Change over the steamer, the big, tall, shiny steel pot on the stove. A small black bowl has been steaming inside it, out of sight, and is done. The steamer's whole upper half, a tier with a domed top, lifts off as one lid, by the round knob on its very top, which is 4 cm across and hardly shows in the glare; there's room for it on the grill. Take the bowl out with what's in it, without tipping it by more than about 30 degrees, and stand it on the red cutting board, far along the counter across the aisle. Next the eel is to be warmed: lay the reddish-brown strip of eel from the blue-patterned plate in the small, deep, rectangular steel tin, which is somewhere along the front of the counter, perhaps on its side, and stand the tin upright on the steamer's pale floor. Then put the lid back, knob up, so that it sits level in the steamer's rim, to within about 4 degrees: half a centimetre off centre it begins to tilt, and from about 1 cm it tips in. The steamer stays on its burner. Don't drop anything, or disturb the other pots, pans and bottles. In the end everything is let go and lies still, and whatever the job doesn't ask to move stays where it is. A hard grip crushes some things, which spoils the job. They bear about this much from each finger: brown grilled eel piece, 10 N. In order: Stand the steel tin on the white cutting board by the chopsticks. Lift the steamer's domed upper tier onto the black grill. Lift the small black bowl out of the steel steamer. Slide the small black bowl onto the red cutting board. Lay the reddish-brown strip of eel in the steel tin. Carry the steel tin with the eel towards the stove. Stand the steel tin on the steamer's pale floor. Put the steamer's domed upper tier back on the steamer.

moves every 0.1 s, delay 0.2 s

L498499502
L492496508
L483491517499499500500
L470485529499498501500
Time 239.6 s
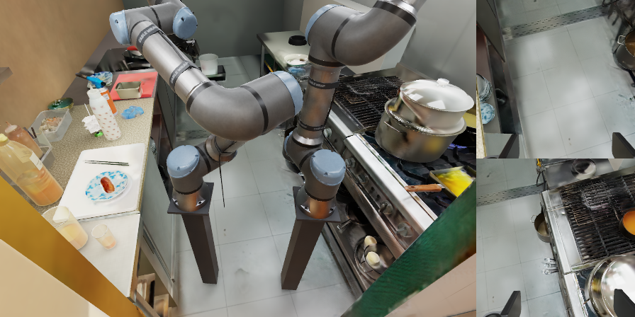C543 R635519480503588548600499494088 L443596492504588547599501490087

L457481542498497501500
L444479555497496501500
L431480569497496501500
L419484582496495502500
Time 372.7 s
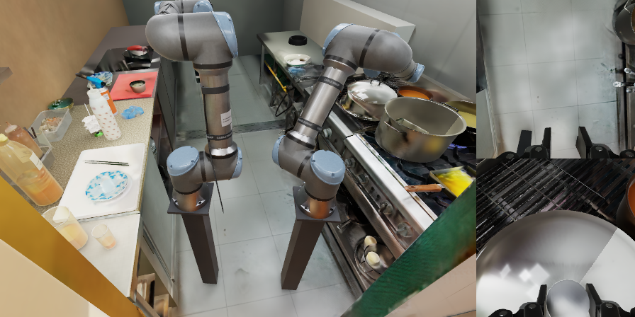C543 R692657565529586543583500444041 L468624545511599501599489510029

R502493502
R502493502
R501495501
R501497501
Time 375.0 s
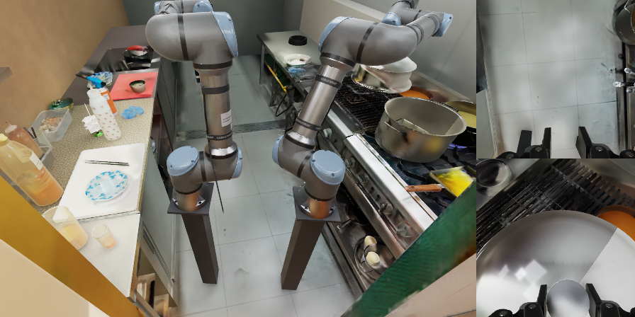C543 R693612560530587539582497443041 L468624545511599501599489510029

hold
hold
hold
hold
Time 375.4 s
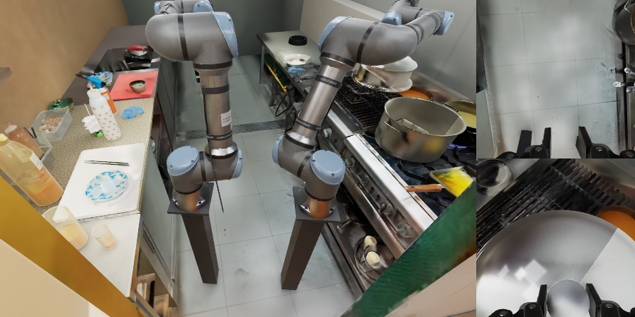C543 R693611559530587539582497443041 L468624545511599501599489510029

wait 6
R506500489500501501490
R521496460500505501490
R538492417500511500490
R551488370500517500490
R543489385500515500490
R541492359500518500490
R527495395500514500490
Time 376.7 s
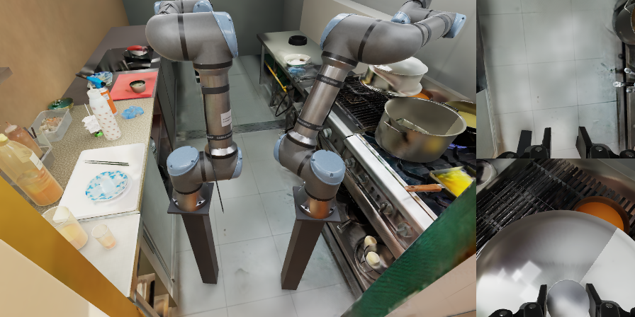C543 R703610538533587535576497435041 L468624545511599501599489510029

R523498373500517500490
R516502363500518500490
R510503389500515500490
R504506392500515499490
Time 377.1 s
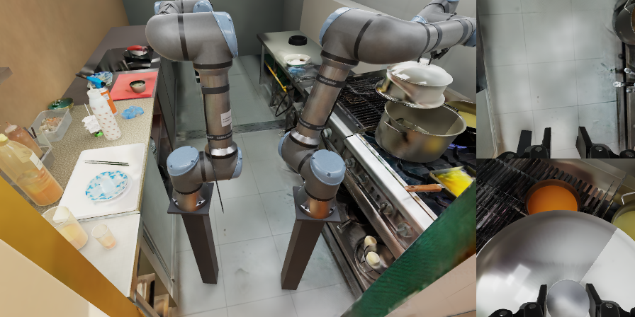C543 R709609513537588531568498427041 L468624545511599501599489510029

R499506416500511499490
R498504441500508499490
R498503463500505500490
R499501481
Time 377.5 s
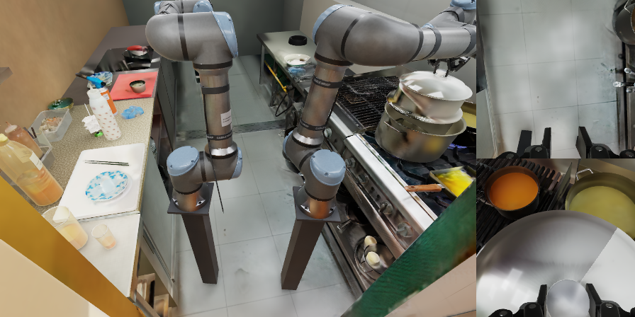C543 R710610484541587526557497418041 L468624545511599501599489510029

R499500491
R500499496
R499499498
hold
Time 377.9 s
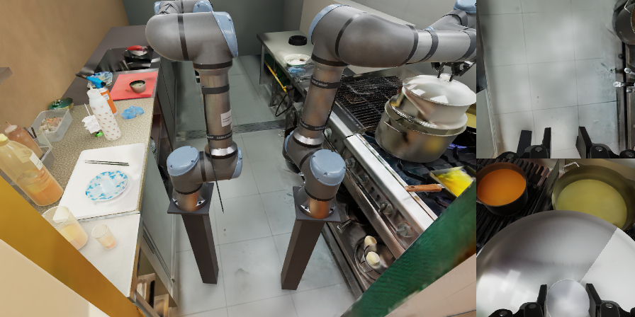C543 R710611480542587525555497417041 L468624545511599501599489510029

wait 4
R501502501
R501504501
R501506501
R501507501
R500508500
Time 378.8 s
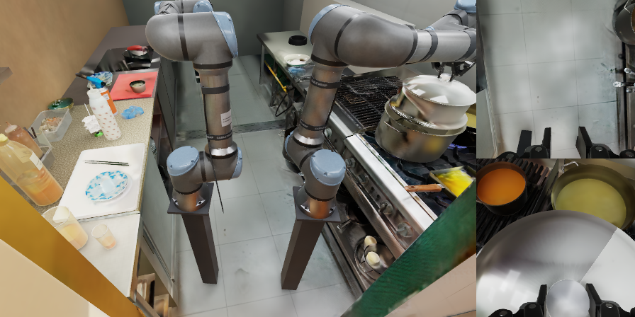C543 R710611479542587525555497417041 L468624545511599501599489510029

R500508500
R500507500
R500506501
R501506501
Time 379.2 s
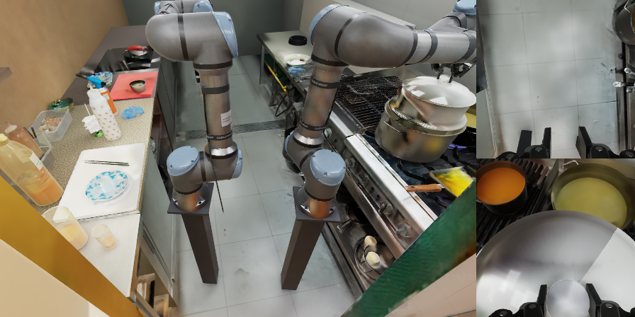C543 R710612479542587525555497417041 L468624545511599501599489510029

R501506501
R501506501
R500506501
R500506500
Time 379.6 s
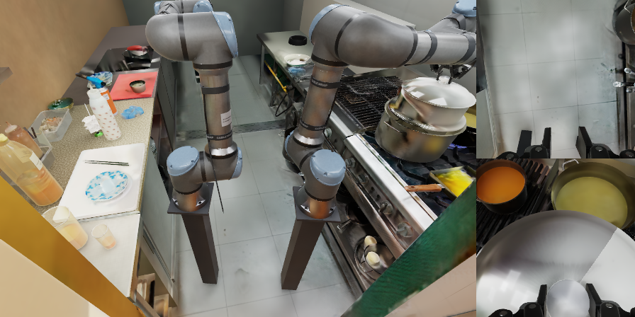C543 R710613479542587525555497417041 L468624545511599501599489510029

R500506500
R500505500
R501505500
R501505501
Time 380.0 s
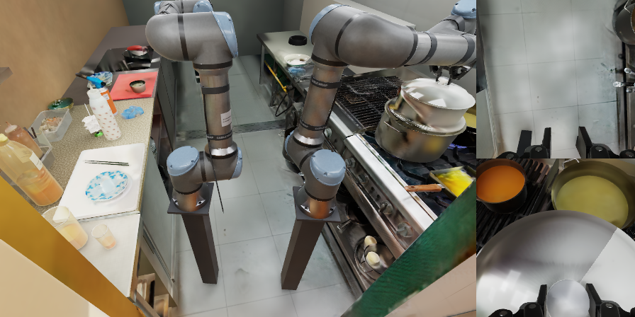C543 R710614479542587525555497417041 L468624545511599501599489510029

R501504501
R501504501
R501503500
R500502500
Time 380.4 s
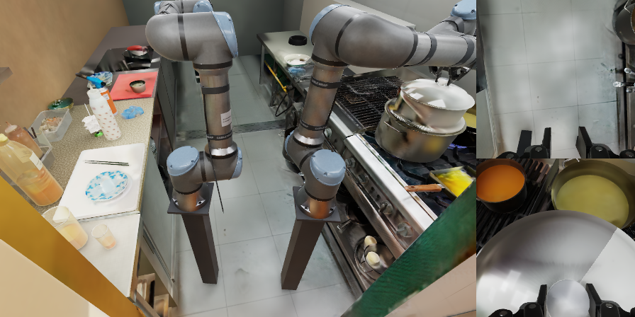C543 R710615479542587525555497417041 L468624545511599501599489510029

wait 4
R501501500500500500522
R501501500500500500522
R500501500500500500522
R500500500500500500521
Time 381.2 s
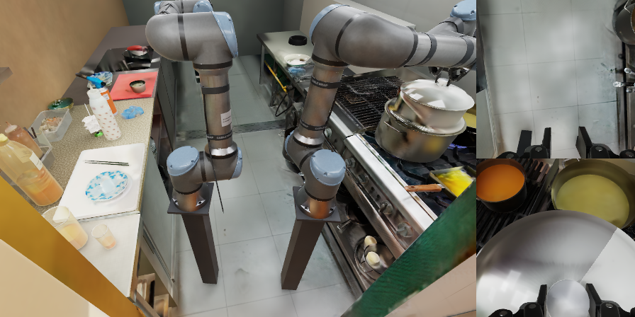C543 R710616479542587525555497417041 L468624545511599501599489510029

R500501500500500500519
hold
hold
hold
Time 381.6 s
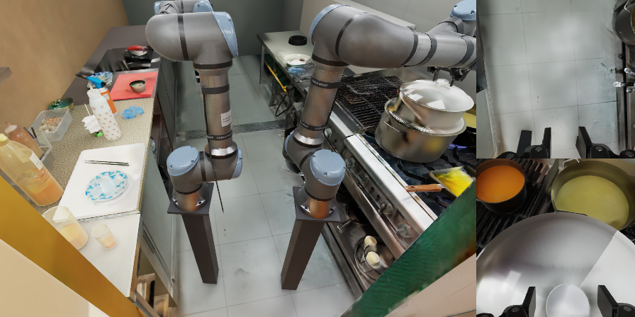C543 R710615479542587525555497417062 L468624545511599501599489510029

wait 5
R498494499
R495489497
R493483496
R492478495
R491476494
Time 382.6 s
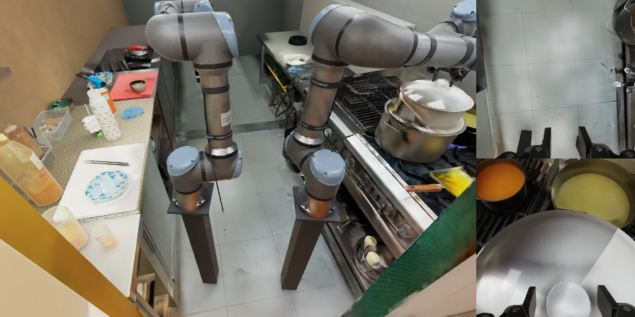C543 R710615479541588525555497417062 L468624545511599501599489510029

R492479495
R492479495
R492478495
R491477495
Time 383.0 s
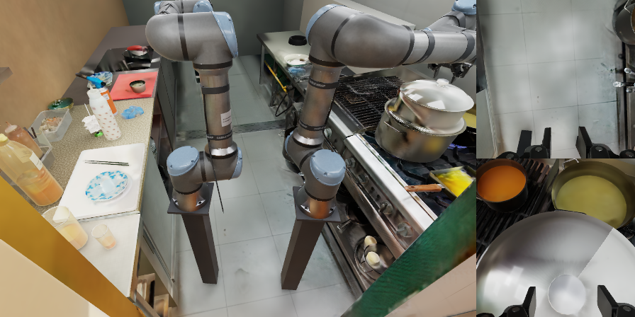C543 R707610478541588525555497417062 L468624545511599501599489510029

R491476494
R491475494
R492479495
R494484496
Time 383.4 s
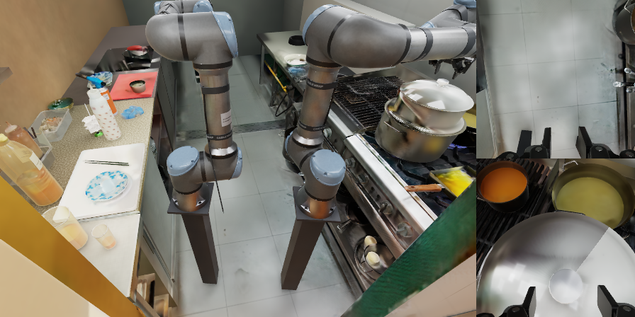C543 R705605477541588525555497417062 L468624545511599501599489510029

R496489497
R498493498
R499495499
R500496500
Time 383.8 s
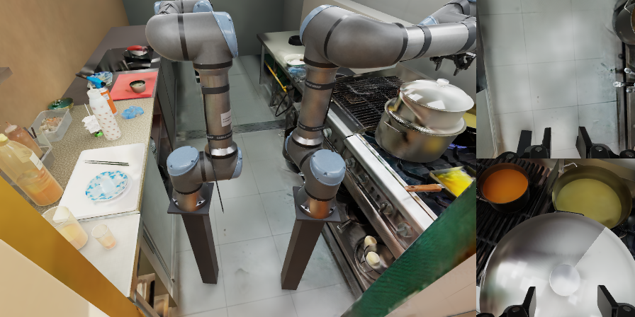C543 R704602476541588525555497417062 L468624545511599501599489510029

R500498500
hold
hold
hold
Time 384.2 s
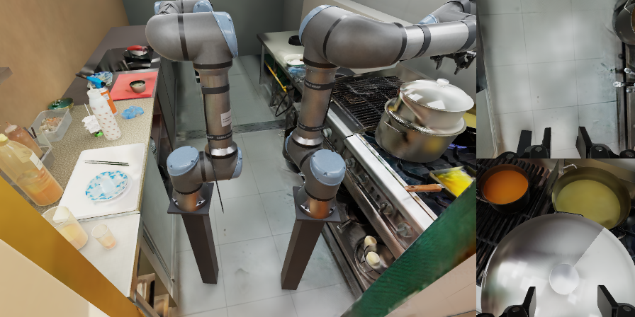C543 R704601476542587525555497417062 L468624545511599501599489510029

hold
hold
hold
hold
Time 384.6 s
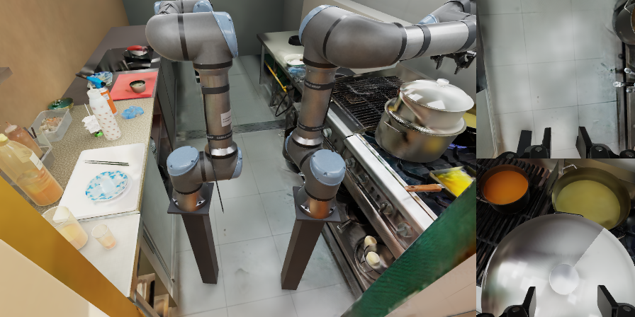C543 R704601476542587525555497417062 L468624545511599501599489510029

hold
hold
hold
hold
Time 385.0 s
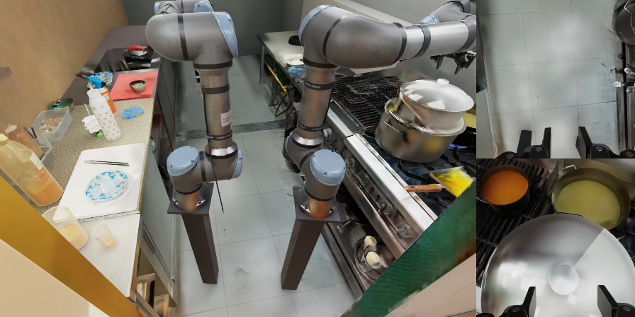C543 R704601476542587525555497417062 L468624545511599501599489510029

hold
hold
hold
hold
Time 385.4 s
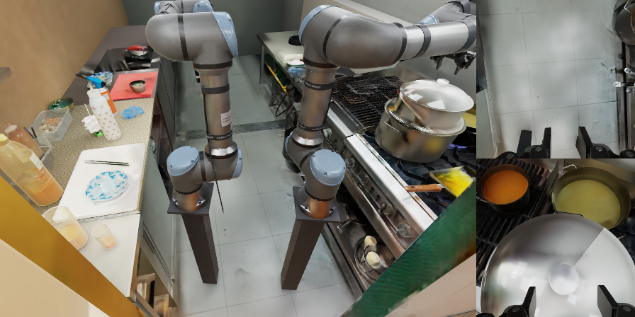C543 R704601476542587525555497417062 L468624545511599501599489510029

done
